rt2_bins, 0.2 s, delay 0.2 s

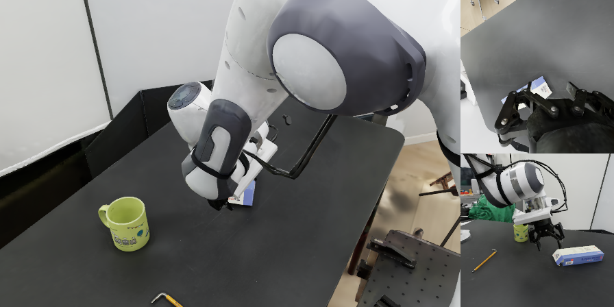R 488 -209 79, -16 -36 -92, 15 91 -38, 88. Camera 147 381 751, 42 -66 -63, -85 -53 0

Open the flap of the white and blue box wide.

0 132 125 127 112 124 153 0
